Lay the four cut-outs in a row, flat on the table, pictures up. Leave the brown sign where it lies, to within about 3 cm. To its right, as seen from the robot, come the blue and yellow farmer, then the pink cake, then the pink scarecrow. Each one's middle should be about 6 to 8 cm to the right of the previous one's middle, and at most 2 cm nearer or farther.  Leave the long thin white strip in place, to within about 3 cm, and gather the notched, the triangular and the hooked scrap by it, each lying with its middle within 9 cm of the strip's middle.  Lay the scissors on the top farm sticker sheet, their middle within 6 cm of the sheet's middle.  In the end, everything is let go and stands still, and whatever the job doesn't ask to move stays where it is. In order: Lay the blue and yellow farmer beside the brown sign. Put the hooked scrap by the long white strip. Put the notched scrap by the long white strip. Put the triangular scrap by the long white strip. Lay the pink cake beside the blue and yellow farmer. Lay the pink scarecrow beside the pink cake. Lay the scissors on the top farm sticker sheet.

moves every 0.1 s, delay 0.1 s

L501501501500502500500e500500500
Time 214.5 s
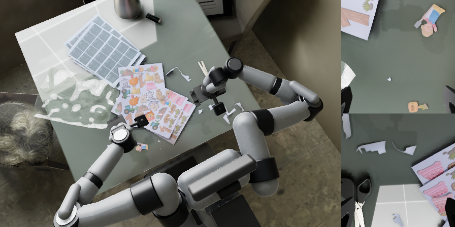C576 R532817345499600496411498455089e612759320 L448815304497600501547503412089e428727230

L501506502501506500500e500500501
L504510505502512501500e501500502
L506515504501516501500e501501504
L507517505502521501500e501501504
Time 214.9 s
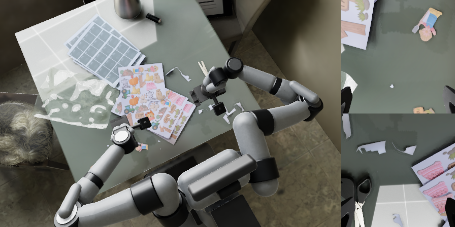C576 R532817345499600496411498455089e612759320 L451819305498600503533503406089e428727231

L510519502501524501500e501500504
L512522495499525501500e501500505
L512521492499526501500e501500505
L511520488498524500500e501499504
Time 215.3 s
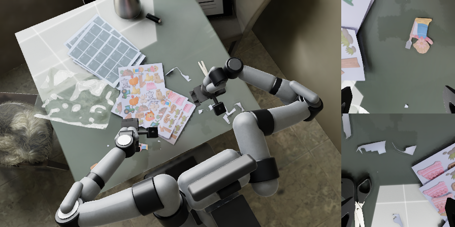C576 R532817345499600496411498455089e612759320 L457826304499600504502504400089e428728233

L508518486497521500500e501499503
L505513488498516501500e501499503
L501508492499510501500e501499501
L498503497500504501500e500499500
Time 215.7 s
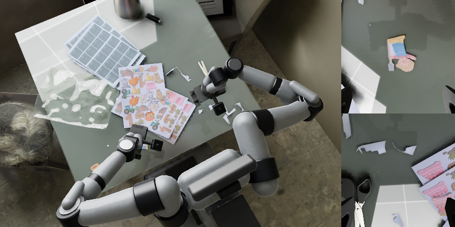C576 R532817345499600496411498455089e612759320 L461833298501600500476500403089e429728234

L496501500
L497500500
L497500500
L497500500
L497501500
L497501500
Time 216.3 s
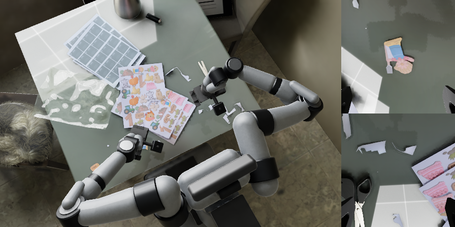C576 R532817345499600496411498455089e612759320 L461833298500600500473500404089e429728234

L498500500
hold
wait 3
L499511500e499507504
L498532499500499500500e497520511
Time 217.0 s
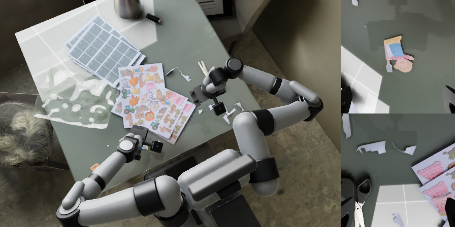C576 R532817345499600496411498455089e612759320 L461834298500600501473501404089e429729235

L500539497e497525513
L504523495e499516507
L504505499
L500499502
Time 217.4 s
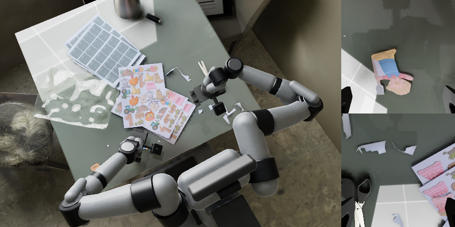C576 R532817345499600496411498455089e612759320 L460845297500600499474499403089e428735238

hold
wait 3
R500500500500500500460 L501500502500500500465
R500500500500500500460 L502500504500500499465
R500500500500500500460e501485504 L502501504500500499479
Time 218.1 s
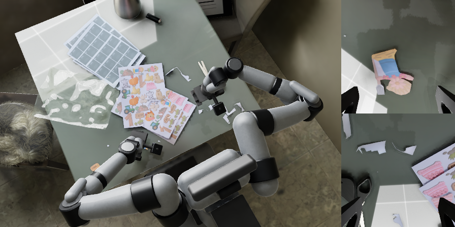C576 R532817345499600496411498455065e612759320 L460844297500600500474500403065e428735238

R500500500500500500477e501481505 L501503502
R501498503501500500493 L501504498
R500499503 L500505498
Re500483504 L500505499
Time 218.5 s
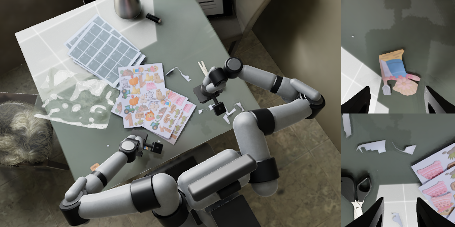C576 R532816345499600497411498454032e613755321 L461845298500600501474501403053e428735239

Re499480505 L500506499
R501498502 L500505499
R500499502 L500505500
L500504500
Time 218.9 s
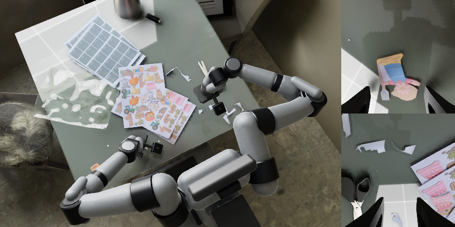C576 R532816345499600497411497454032e612751322 L461846298500600500474500403053e428736239

Re499487503 L500503500
Re499488503 L500502500
R500498503 L500502500
L500502500
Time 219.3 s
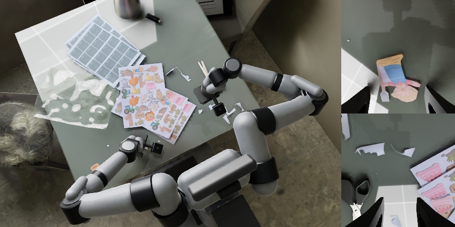C576 R532817344499600496411497454032e612749322 L461847298500600500474500403053e428737239

L499502500
L500502500
L500502500
L499502500
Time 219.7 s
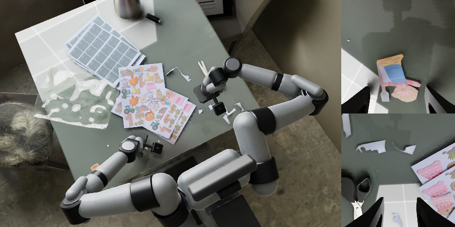C576 R532817345499600496411497454032e612749322 L461847298500600500474500403053e428737239

L500502500
L499502500
L500502500
L499502500
L500502500
L500501500
hold
L500501500500500500473
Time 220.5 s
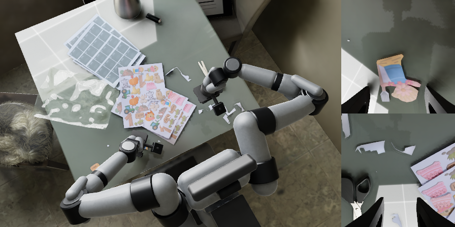C576 R532817345499600496411497454032e612749322 L461847298500600500474500403053e428737239

L500501500500500500473
L500500500500500500484
L500500499500500500492
L500500499500500500492
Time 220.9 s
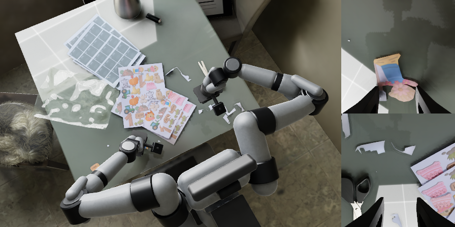C576 R532817345499600496411497454032e612749322 L461847298501600500474500403036e428736239

L500500499500500500492
L499495499
L499490500
L500475499
L500461499
L499473499
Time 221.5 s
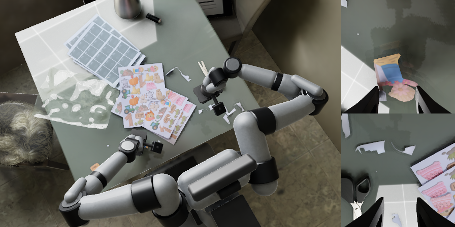C576 R532817345499600496411497454032e612749322 L461838299500600502474502403036e428733237

L497491498
L500501495
L501501495
L501501495
L501501495
L501501496
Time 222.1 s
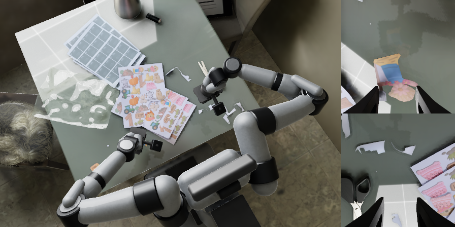C576 R532817345499600496411497454032e612749322 L460835300500600502474502403036e429729235

L501500497
L501500498
hold
hold
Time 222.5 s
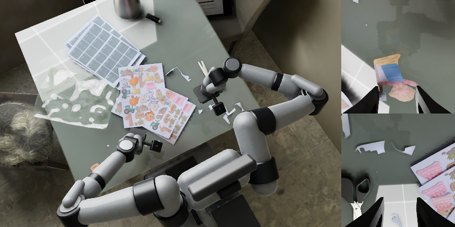C576 R532817345499600496411497454032e612749322 L460835299500600501474501403036e429728234

hold
L478502488498495501490e502491492
L431501462497484501490e509472471
L392492441500472502490e517458453
L401483448503473504490e519464456
L454486478504487503490e511483478
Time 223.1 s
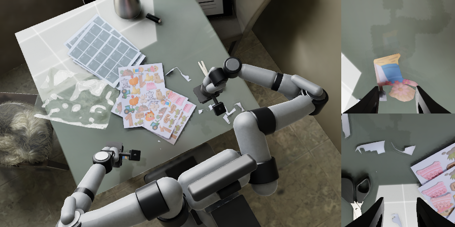C576 R532817345499600496411497454032e612749322 L433835282501600497499497400036e432720225

L495494502503499500490
L506500505
L503500504
L502500504
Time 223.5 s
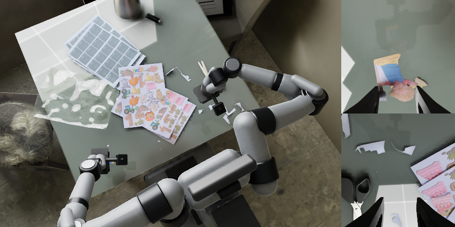C576 R532817345499600496411497454032e612749322 L426833278499600499506499400036e434716219

L502499505
L501500503
L501500502
hold
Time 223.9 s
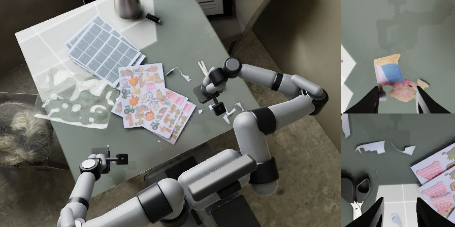C576 R532817345499600496411497454032e612749322 L426833279499600500505500400036e434716220

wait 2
L499511501
L499522501
L498529499
L496528498
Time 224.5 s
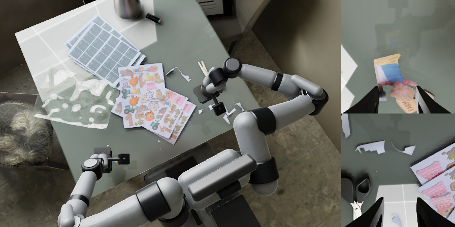C576 R532817345499600496411497454032e612749322 L428838280501600500505500400036e433719222

L496519499
L495510501
L494505501
L493503502
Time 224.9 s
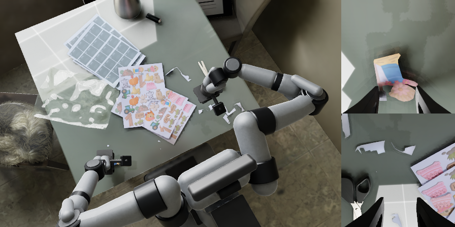C576 R532817345499600496411497454032e612749322 L429845279502600499504499400036e431723226

L494502500500500502514
L494501500500500501513
L494500500500499501510
L494500500
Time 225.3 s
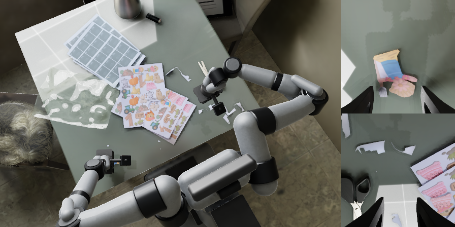C576 R532817345499600496411497454032e612749322 L428846279501600500505500400046e430724226

L496500500
L497500500
L498490500
L498479500
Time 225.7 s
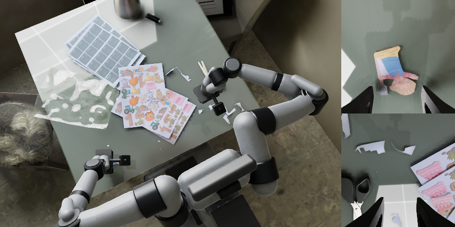C576 R532817345499600496411497454032e612749322 L428846279501600500505500400047e431723226

L498473499500500501540
L500474499500500500540
L502485497499500499526
L503496496499500499507
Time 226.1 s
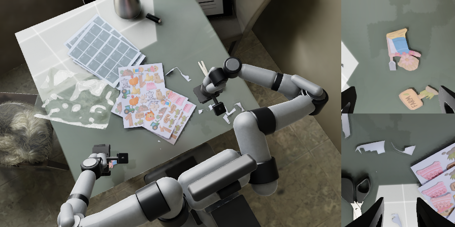C576 R532817345499600496411497454032e612749322 L426836281499600502505502400083e432719222

L503500496
L504501496
L504501496
L503501496
L503500497
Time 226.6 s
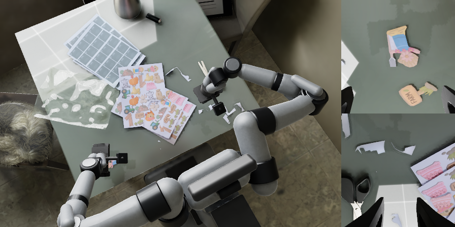C576 R532817345499600496411497454032e612749322 L426836281499600502505502400086e433718222

L502500498
hold
hold
hold
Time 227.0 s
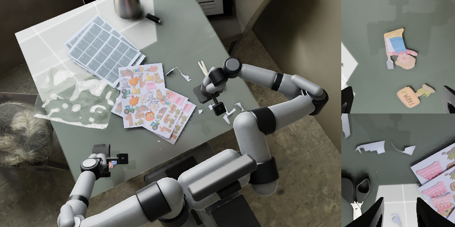C576 R532817345499600496411497454032e612748322 L426836280499600501505501400086e433718222

R501501499e500498500
R504505498501500499500e501494500
R507510497502499498500e501488500
R511514495502497498500e501483499
R514515495503496499500e502478498
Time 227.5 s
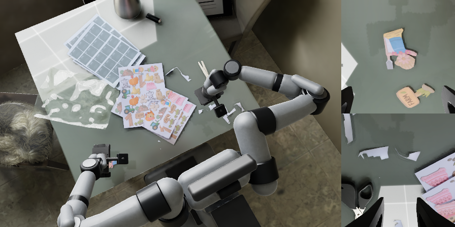C576 R534820343501600497412499453032e613745322 L426836280500600501505501400086e433718222

R519515495504496499500e503475495
R525515493503496499500e504473493
R528514490502495499500e504472491
R529512488502495499500e504472489
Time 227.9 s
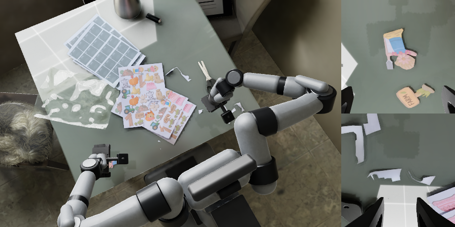C576 R543828338502600500415502448032e614736320 L426836280500600501505501400086e433718222

R528508487502495500500e504473487
R528505487502495501500e505475485
R526503486500495501500e505478485
R521502484499495501500e503482487
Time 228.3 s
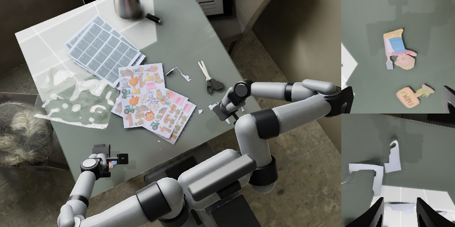C576 R556833330502600500420502441032e615725314 L426836280500600501505501400086e433718222

R514501488500496502500e502487490
R508499497e502492494
R503498500e501496497
R498499498
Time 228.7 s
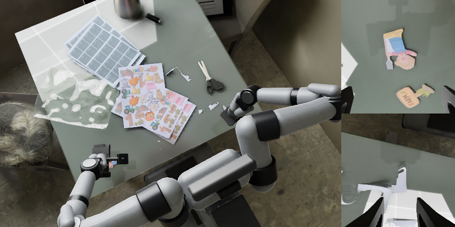C576 R561833327501600501422501438032e616721311 L426836280500600501505501400086e433718222

R498500499
R498500499
R498500499
R498500499
R498500499
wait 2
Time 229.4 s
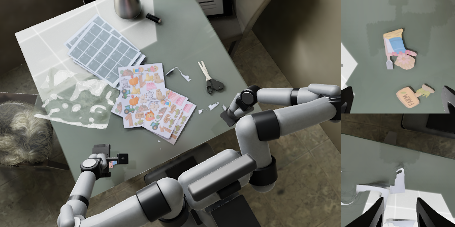C576 R561833326501600500422501438032e616721311 L426836280500600501505501400086e433718222

hold
R499511502e499510506
R499533503e496527513
R500540498e495532514
R501524494e497519508
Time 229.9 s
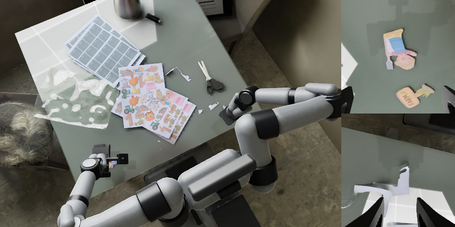C576 R560840329500600502422502438032e616725313 L426836280500600501505501400086e433718222

R498506495
hold
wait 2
R500501498
R500503496
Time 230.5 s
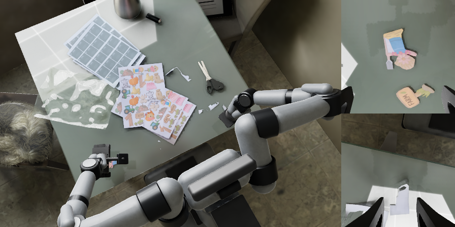C576 R561844328501600501422501438032e615730315 L426836280500600501505501400086e433718222

R501503495
R501504494
R501503495
R501503496
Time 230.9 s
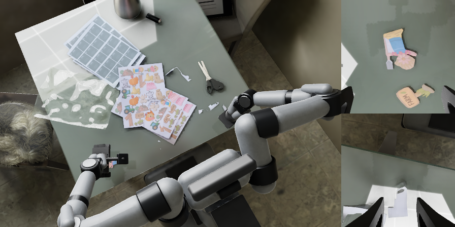C576 R560845327500600501422501438032e615730315 L426836280500600501505501400086e433718222

R501505497
R501506497
R501506497
R503505499
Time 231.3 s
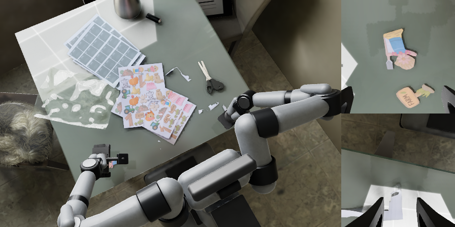C576 R559846326499600501422500438032e615731315 L426836280500600501505501400086e433718222

R503505499
R503504499
R502503499e496498502
R502503499e496498502
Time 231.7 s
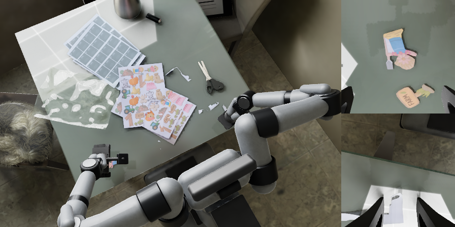C576 R560846326500600501422500438032e615732315 L426836280500600501505501400086e433718222

R502502500
R503503499
R503503499
R502503499
R502503499
R502503499
R503503499
R503503499
R503503499
R503503499
R502502499
R502501499
R503501499499501499476
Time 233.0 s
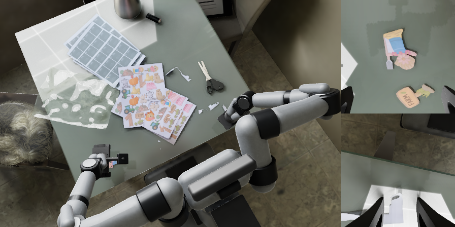C576 R560846326500600501422500438032e614731316 L426836280500600501505501400086e433718222

R503501499499501499476
R502500498499500499487
R502500497499500499495
R502501497499500499495
